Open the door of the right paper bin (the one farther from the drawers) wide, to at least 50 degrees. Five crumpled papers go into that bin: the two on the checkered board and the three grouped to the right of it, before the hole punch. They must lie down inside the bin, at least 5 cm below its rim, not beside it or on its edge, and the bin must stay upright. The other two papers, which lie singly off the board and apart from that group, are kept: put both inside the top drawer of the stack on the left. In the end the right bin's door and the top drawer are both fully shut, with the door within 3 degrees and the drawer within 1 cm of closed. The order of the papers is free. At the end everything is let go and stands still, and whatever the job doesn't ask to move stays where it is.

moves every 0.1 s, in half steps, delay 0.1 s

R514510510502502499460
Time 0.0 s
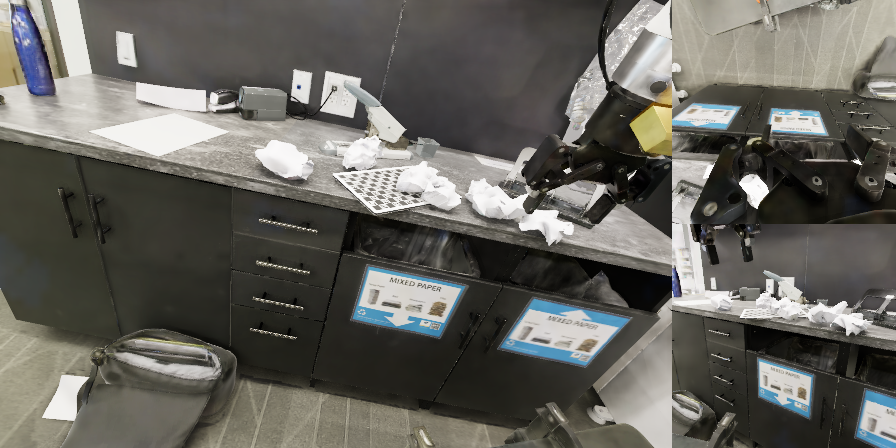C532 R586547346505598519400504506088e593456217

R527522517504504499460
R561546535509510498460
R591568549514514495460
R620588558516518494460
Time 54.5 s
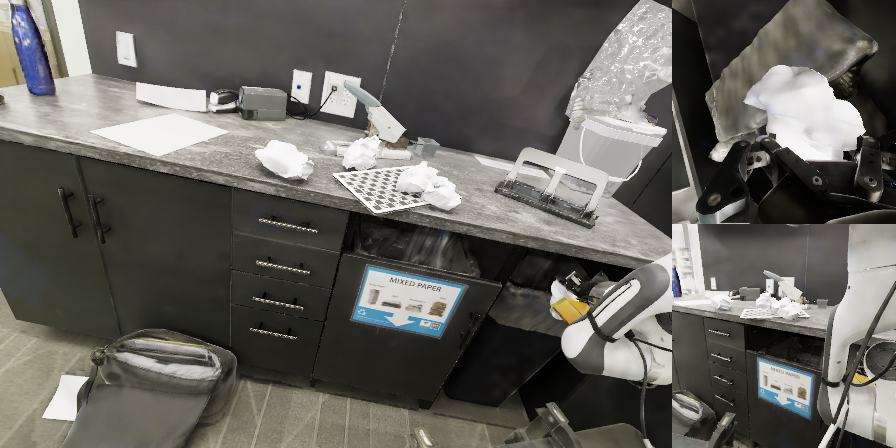C532 R687630417527555579430455555076e639519324

R536478554524502487490
R535478552522502487490
R532478553521502489490
R529482552521504489490
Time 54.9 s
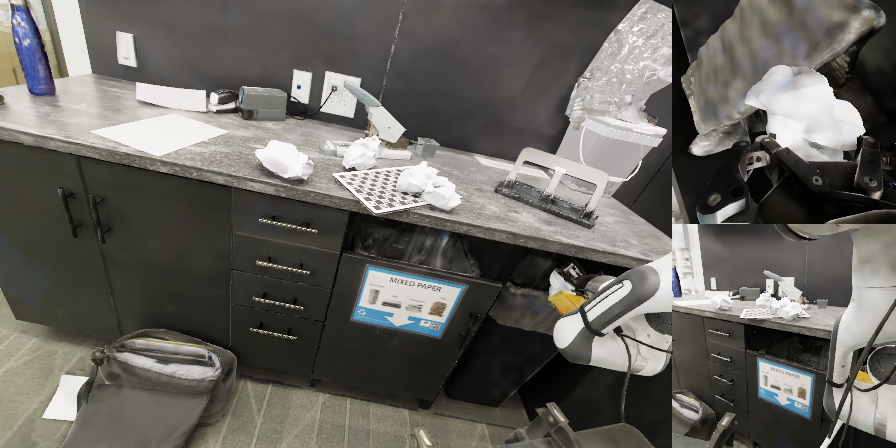C532 R690627425528548583428453551076e641525323

R527484550521504491490
R524490545520506493490e507570489
R523494543518506494490
R523498541518508494490
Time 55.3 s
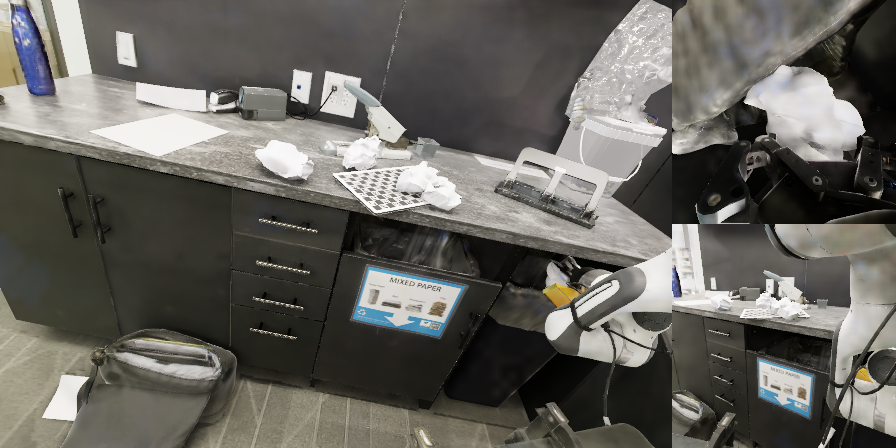C532 R691624433529541587427451547076e641531323

R526502537515508496490
R525504535514508495490
R525506533513508497490
R524508530511510497490
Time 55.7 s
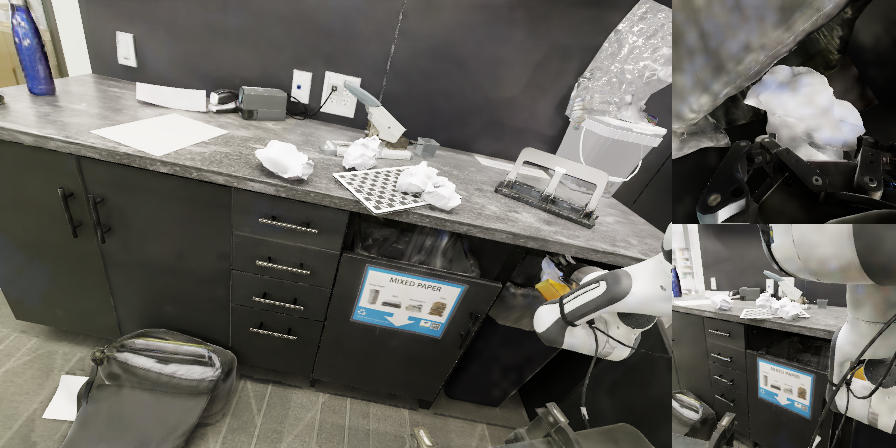C532 R691624439530536588427449545076e640539323

R524508528511510497490
R523508526511510498490
R521510524511510498490
R524510520509512498490
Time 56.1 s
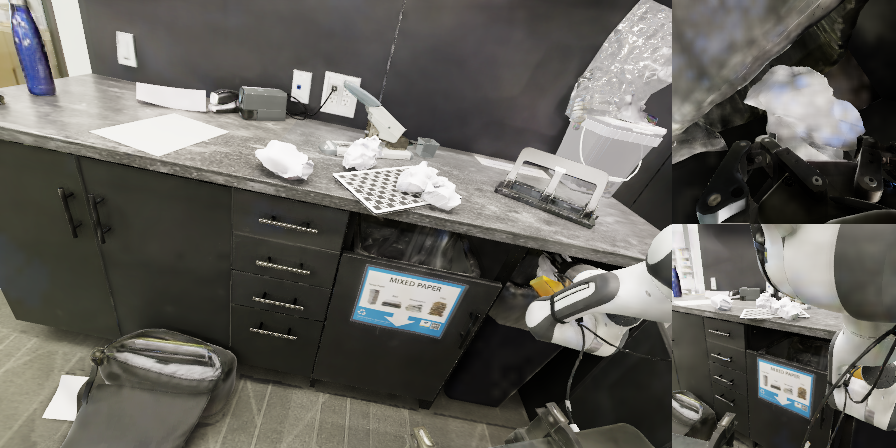C532 R692626444531534589429447545076e638545322

R524510518509512498490
R527508517509512498490
R530506513509512498490
R527504507507510498514
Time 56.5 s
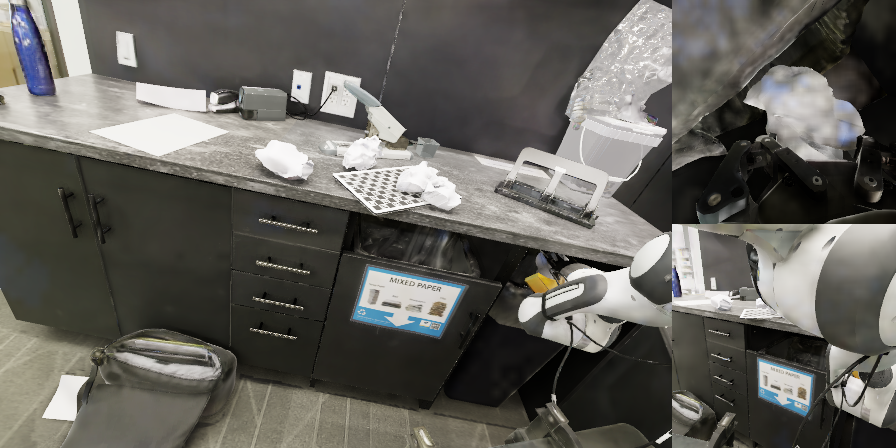C532 R693627448534532588431445547076e636552322

R525502500507508496513
R522500495505506497514
R518500494505506497509
R516500494505506497500
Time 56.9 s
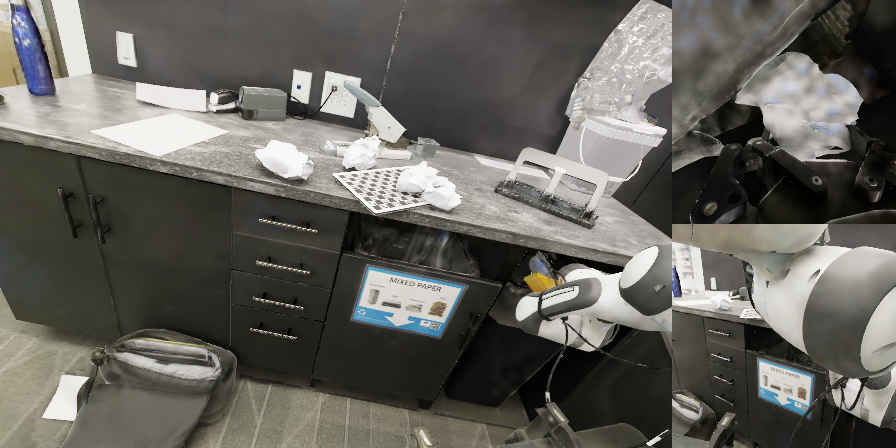C532 R694627449535531588431444547088e635556321

R516500494502506499500
R512502493
R507502496
R505500497
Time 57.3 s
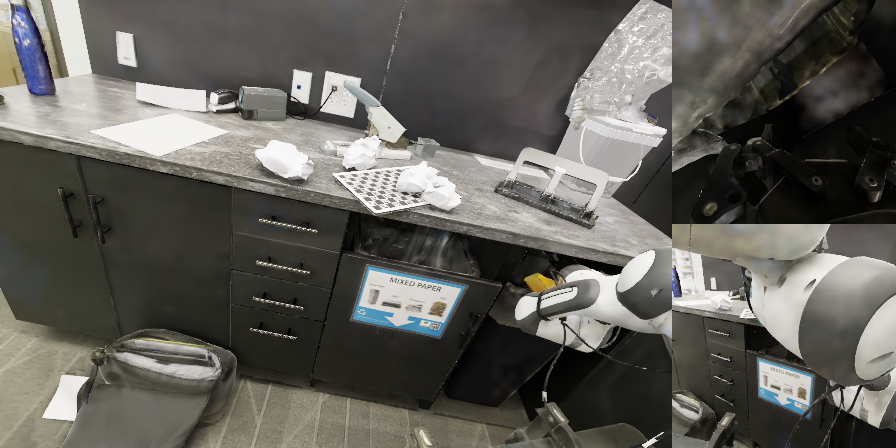C532 R696628448537530588432444548088e634558320

hold
hold
hold
hold
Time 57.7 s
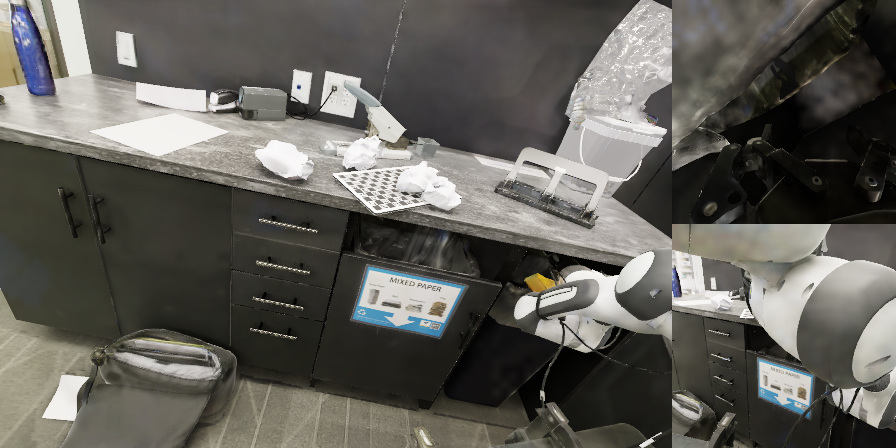C532 R696628448538529588432444548088e634558320

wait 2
R500506482496498499500
R501514463492496498500
R492520438486494499500
R483522418482492500500
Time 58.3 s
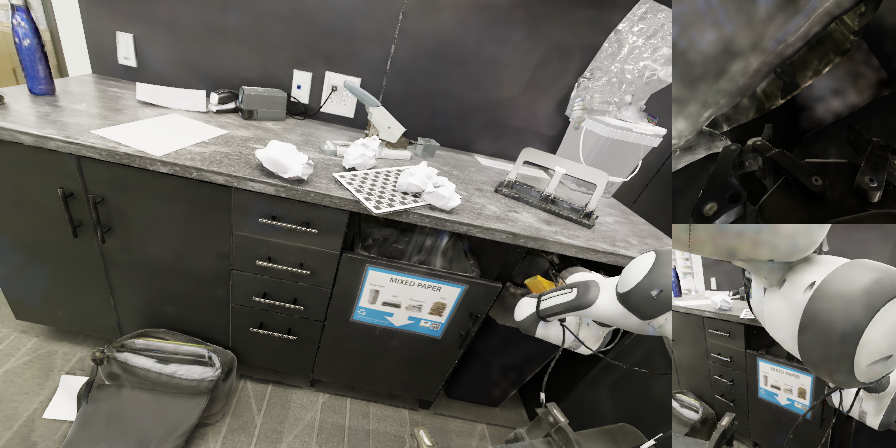C532 R696629446538530588431445548088e635557320

R470518402475492502500
R458512393470490503500
R445506378466490506500
R434500363461492507500
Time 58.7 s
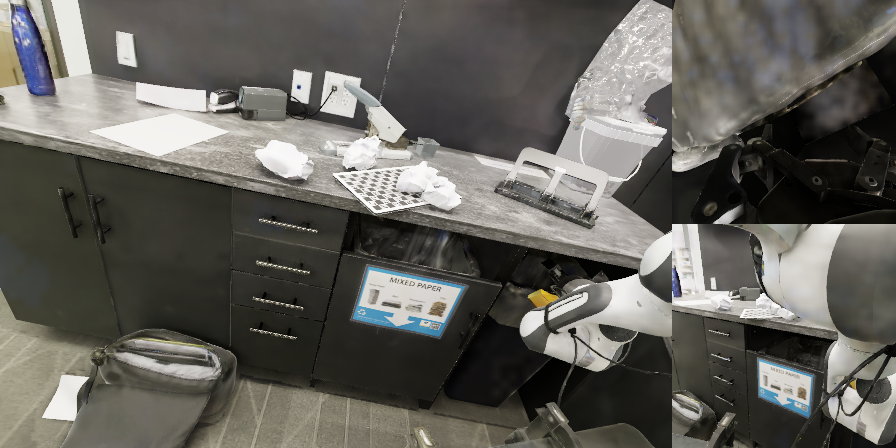C532 R693634436535536586429450550088e639546322

R426488348459492509500
R414480337454494510500e504300499
R401460330454494510500
R390440327453494507500
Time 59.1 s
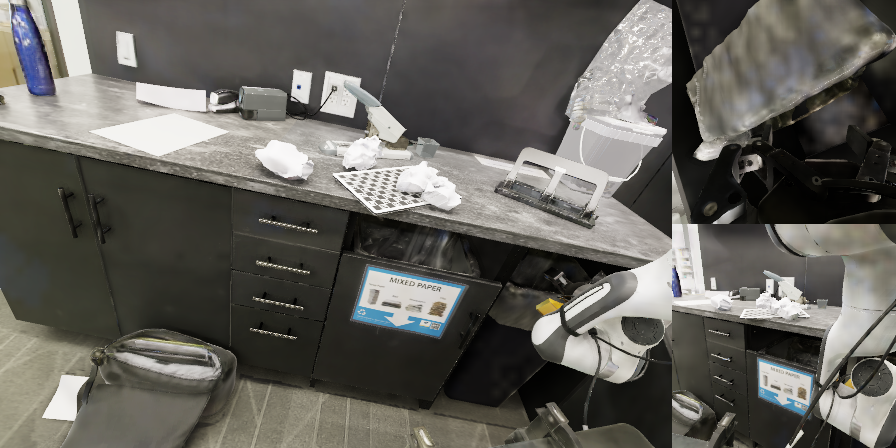C532 R687633422532548582427457554088e640527323

R376414324453492507500
R368394324453492505500
R364364348456492502500
R366340373461490499500
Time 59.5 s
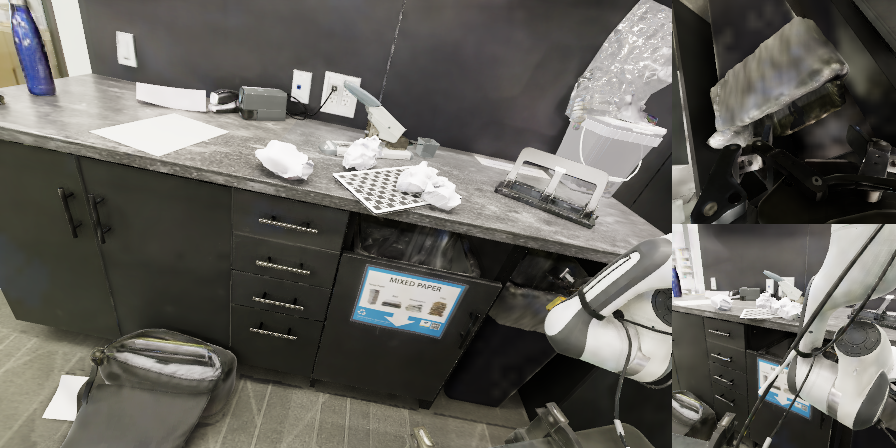C532 R675624408529559575425465556088e637505322

R371316419468488496500
R377304454475488494500
R375310480476486496500
R368322495475482500500
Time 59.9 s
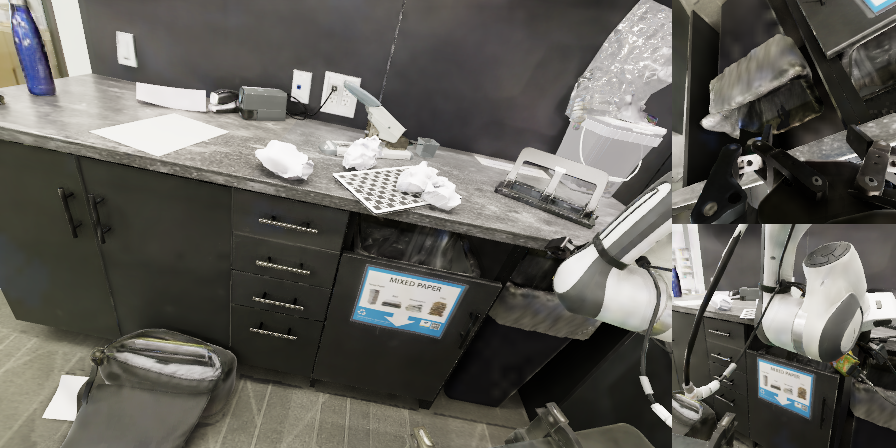C532 R655598401526568568419476554088e619473312

R357346513470478503500
R349366527466474506500
R345392545459472507500
R347410562457470506500
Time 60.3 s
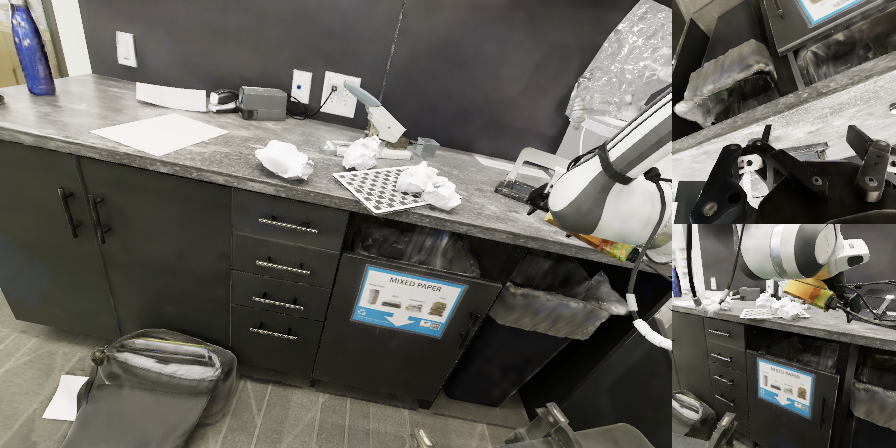C532 R633576408516578560413483546088e603455296

R360430577456472504500
R371446590454474503500
R384462595454474501500
R393474602454476501500
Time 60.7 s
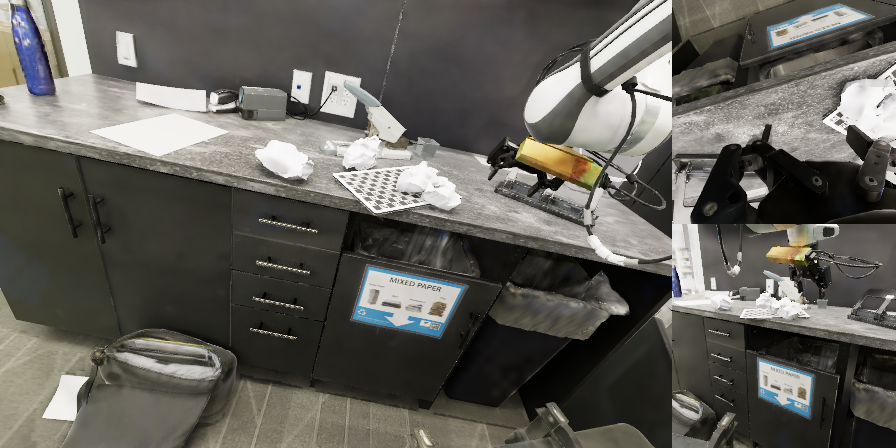C532 R608563419505590543407489535088e596452291

R409488597461478501500
R420496594465482502500
R442502579473486502500
R460502564477490501500
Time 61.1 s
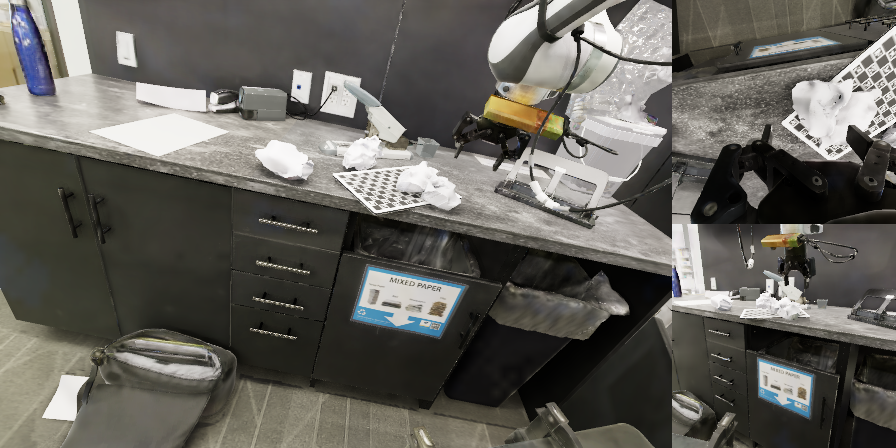C532 R591559431499597524403493524088e594458301

R483504543486494499500e489540555
R500502527492498498500e490526535
R509502513
R514500503
